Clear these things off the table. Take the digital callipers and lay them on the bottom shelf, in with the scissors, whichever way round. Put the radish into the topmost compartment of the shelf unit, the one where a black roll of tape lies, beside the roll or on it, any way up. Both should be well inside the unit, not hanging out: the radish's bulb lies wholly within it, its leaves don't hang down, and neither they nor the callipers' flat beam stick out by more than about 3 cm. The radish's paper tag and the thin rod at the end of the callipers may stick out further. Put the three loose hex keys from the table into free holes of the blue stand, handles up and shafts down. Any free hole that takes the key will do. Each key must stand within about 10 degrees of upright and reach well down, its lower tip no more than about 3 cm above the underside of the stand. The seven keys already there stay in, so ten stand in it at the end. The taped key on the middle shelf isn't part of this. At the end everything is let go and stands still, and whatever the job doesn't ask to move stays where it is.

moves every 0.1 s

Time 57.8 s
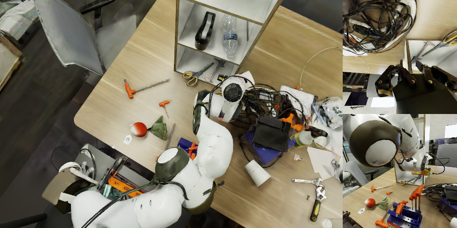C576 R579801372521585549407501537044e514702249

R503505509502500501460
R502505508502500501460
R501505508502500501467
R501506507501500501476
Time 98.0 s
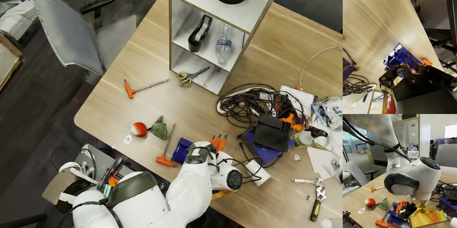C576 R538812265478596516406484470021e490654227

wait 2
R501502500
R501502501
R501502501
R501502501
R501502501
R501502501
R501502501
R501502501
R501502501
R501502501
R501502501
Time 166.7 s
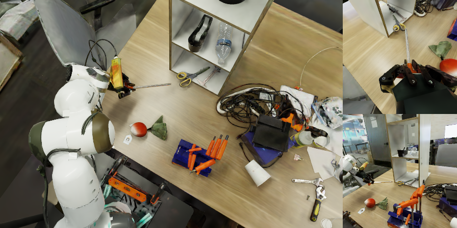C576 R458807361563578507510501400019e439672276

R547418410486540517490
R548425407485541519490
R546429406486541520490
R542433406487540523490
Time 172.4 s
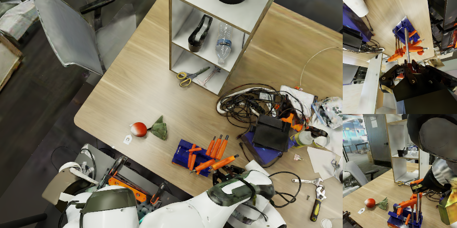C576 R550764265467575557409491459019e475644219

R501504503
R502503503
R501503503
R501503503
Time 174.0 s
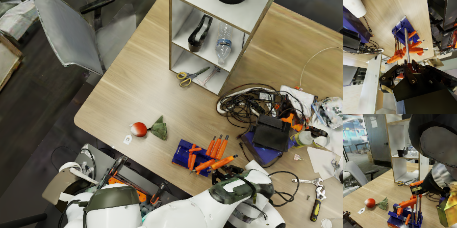C576 R550767265466575557409490459019e476645220

R503502502
R502502501
hold
hold
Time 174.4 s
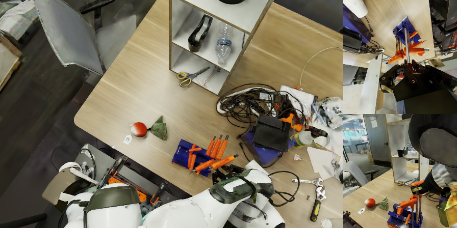C576 R550767265467575557409491459019e476645220

hold
R499503500
R498506500
R498507499
R498510499
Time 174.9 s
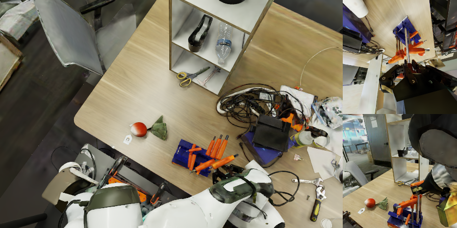C576 R551767266468575557409491460019e477645220

R498513498
R498514498
R499514498
R499512498
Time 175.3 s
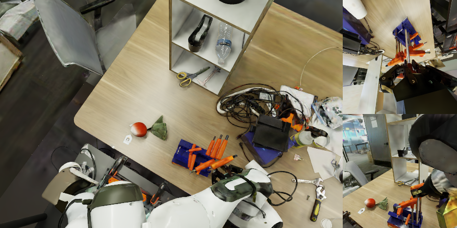C576 R550771265467575557409491459019e478646221

R499510498
R499509498501500501490
R500509498
R500509498
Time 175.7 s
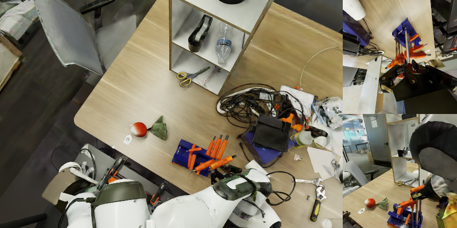C576 R550774265467575557409491459019e480647222

R501509497
R501509497
R502508497
R502508497
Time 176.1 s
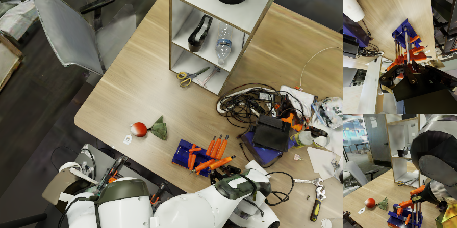C576 R550777265467575557409491459019e482648223

R502508497
R502507497
R502508497
R502508497
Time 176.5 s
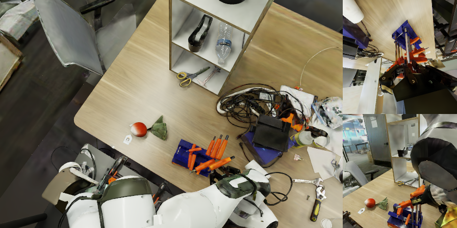C576 R550779265467575557409491459019e483649224

R502508498
R502508498
R502508498
R502506498
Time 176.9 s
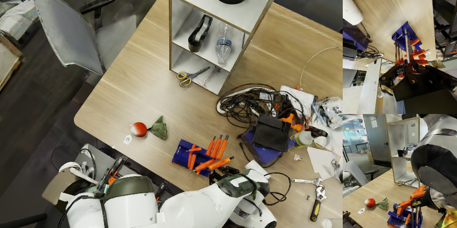C576 R549782264467575557409491459019e484650225

R502504498
R502501498
R502500499
R502499499
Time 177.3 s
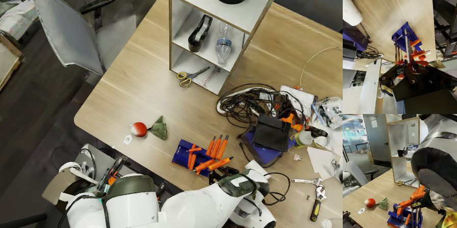C576 R549783264467575557409491459019e485650225

R502499499
R502499498
R502499499
hold
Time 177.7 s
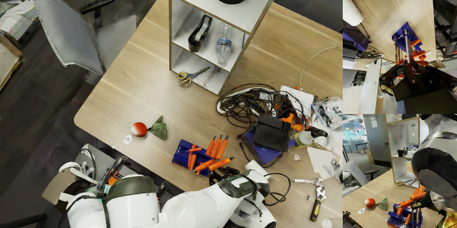C576 R550783264467575558409491460019e485650225

hold
hold
hold
hold
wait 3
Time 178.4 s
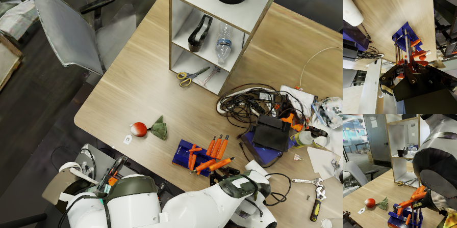C576 R550783264467575558409491460019e486650225

hold
hold
hold
R499499499500500501514
R499499499500500501511
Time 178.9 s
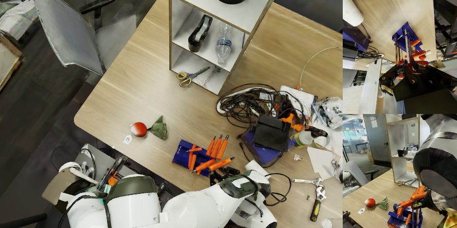C576 R551783264467575558409491460023e486651225

R499499499500500501511
R497500500
R494502500
R494502501
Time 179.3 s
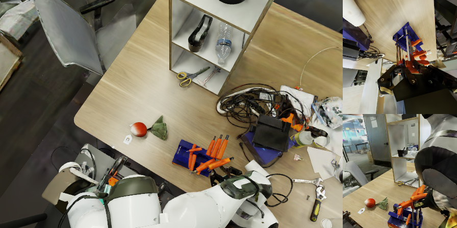C576 R551782264467575558409491460030e486651225

R494502500
R495502500
R496501500
R497501500
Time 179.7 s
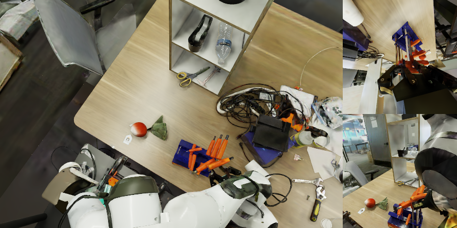C576 R551783264466574558409490459030e486651225

R497500500
R498500500
R498500500
hold
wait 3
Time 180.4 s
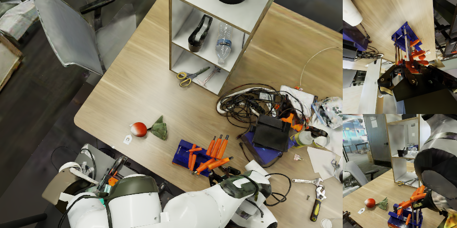C576 R550783264466574558409490459030e486651225

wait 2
R505496488
R511494476
R514473470
R517452468
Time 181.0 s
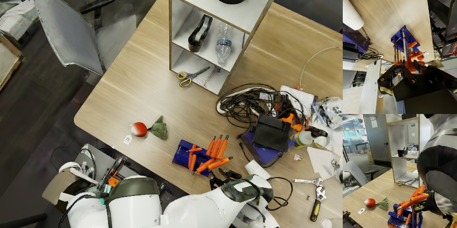C576 R551781259465575557410489459030e485650223

R514427477
R510409487500502500500
R494422507491509503500
R479441524481515506500
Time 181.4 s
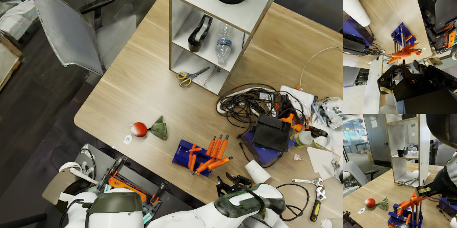C576 R553758255466576555408485463030e475644217

R463479539473520510500
R453512549468523511500
R450539551464526512540
R450554549463527511540
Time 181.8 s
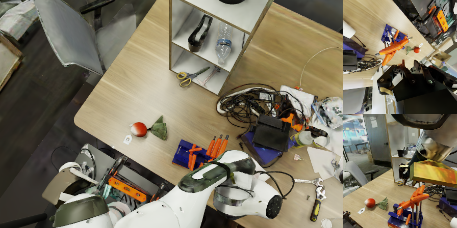C576 R538758270464586536407464491038e463640216

R452559547464529509540
R454559546465530506540
R456556544467531501531
R457554543469531496522
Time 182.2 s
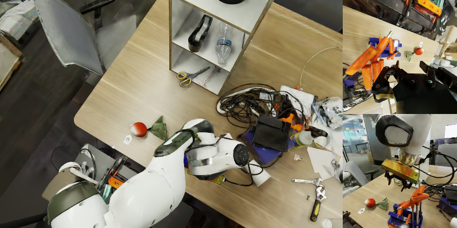C576 R520774284464592514413461531073e463641223

R458547540474529490513
R459541537478528485500
R463533532482526481500
R465526528486524479500
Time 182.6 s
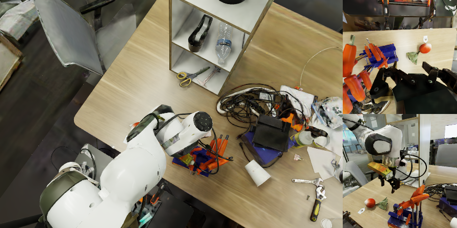C576 R506785295479598497422484561082e461642230

R467520524489522479500
R466517522492521479500
R464513521495520480500
R461511522497520481500
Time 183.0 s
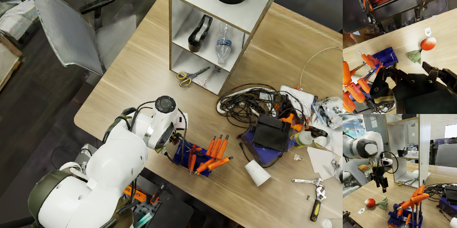C576 R494790301499599489435508575082e457642233

R455507521500521482500
R450504521503522483500
R443499519507522484500
R438494517510522485500
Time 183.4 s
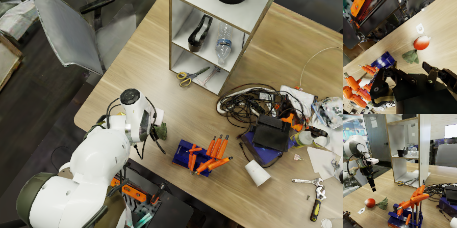C576 R479791306515598488455518587082e452642234

R435489514514522486500
R434486512517521487500
R440492510517520488500
R446500509517519489500
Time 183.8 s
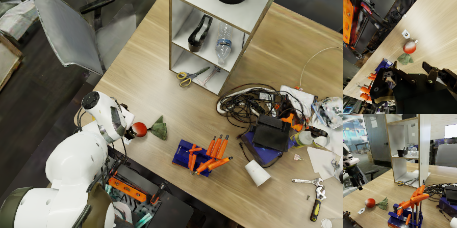C576 R459788310528596498476510597082e447641232

R466520508513515492500
R482538507510512495500
R499551506505508499500
R507559507502505502500
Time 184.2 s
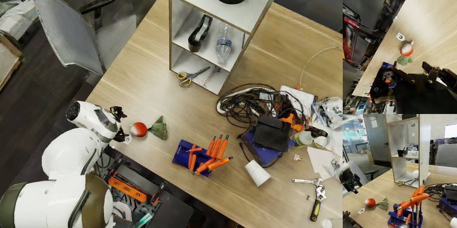C576 R454795310537593504486501599082e446643237

R510556510500503503500
R510550512500502504500e524528555
R505536513500501504500e520522540
R499524512500501504500
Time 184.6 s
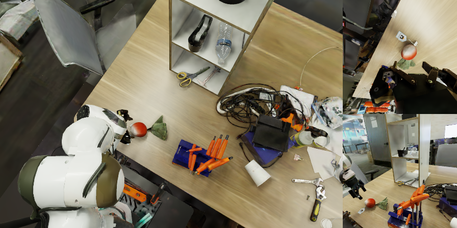C576 R459806310537593503488501599082e450648248

R495514511501501504500
R492509510501500504500
R492507509501500503500
R493507508501500503500
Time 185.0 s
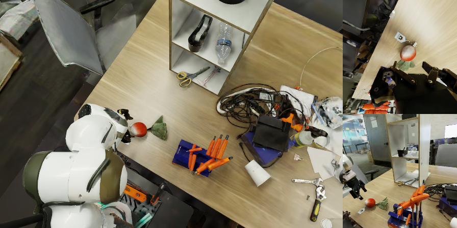C576 R458808311536593503488501599082e451649251

R495506506
R497506504
R499504502
hold
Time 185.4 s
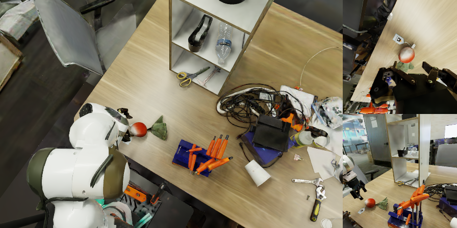C576 R457809312534594504489500599082e452650253

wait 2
R500498499
R500498499
R500498499
R500498499
R500498499
R500498499
R500498499
R500498499
R500498499
R500498499
R500498499
R500498499
R500499498
R500499498
R500500498
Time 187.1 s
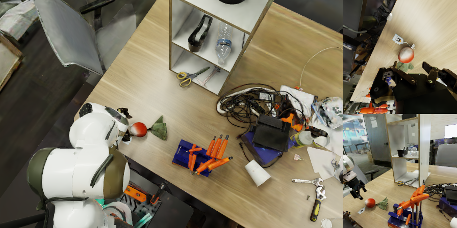C576 R457809313534594504488500599082e452650253

hold
hold
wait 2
R503509500
R505517500500502500500
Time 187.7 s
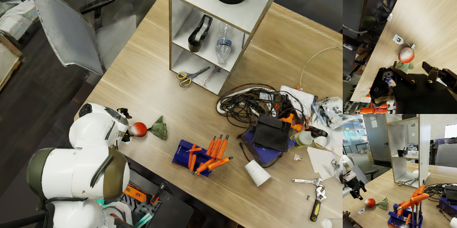C576 R457809312534594504489500599082e452651253

R509529500
R511539500
R511544504
R510545507
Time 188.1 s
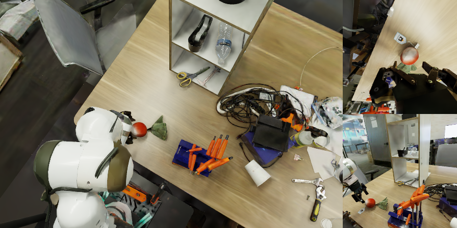C576 R460816310536593504490500599082e454654258

R508542509
R506538509
R504531509
R503526508
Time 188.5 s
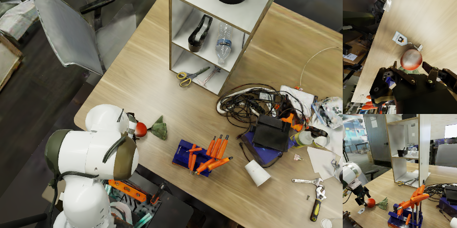C576 R463824311536593503490500600082e456660264

R502520508
R501515507e497513514
R500511506500500502460e496509510
R499508505500500502460
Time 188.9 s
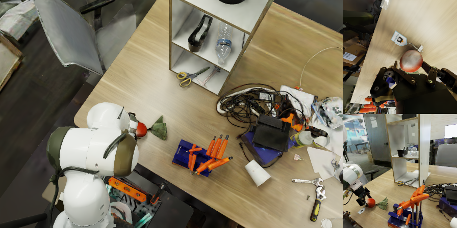C576 R463826312535593503490500600074e456661266

R499507505500500502460
R499506504499501502460
R500505504499501502460
R500503503499501502460
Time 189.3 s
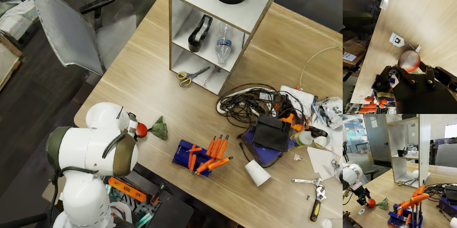C576 R463826312535593504490500600060e455661266

R500503503499500502460
R500504503
R500504503
R500504503
R500504503
R500504503
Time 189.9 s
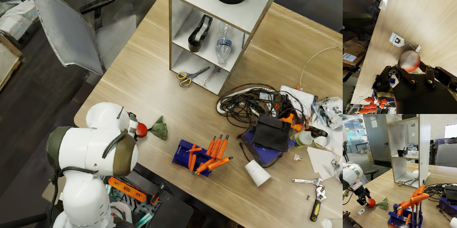C576 R463825312535594503491500600060e455661266

R500504502
R500504501
R499504500
R499504500
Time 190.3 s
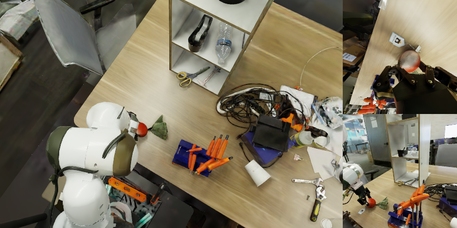C576 R463826313534594503490500600060e455661266

R499503500
R499503500
R499502499
R499502499
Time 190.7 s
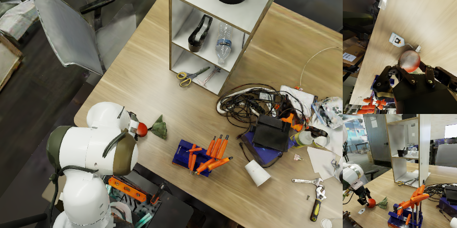C576 R463826313534594503490500600060e455662267

hold
hold
hold
R500496499
